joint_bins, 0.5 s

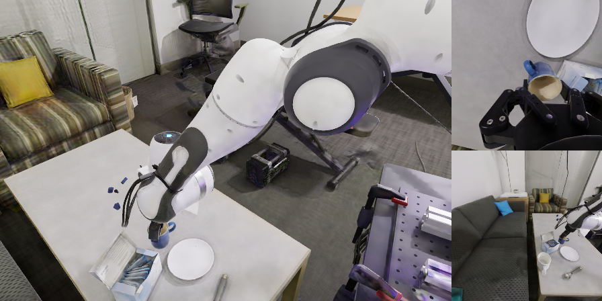R joints 10 85 -3 -66 22 162 -39, 705 91 88, 18 10 -98, -45 89 1, 63. Camera 247 462 779, 42 -70 -58, -86 -51 0

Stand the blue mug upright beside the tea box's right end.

129 142 126 145 129 124 130 68
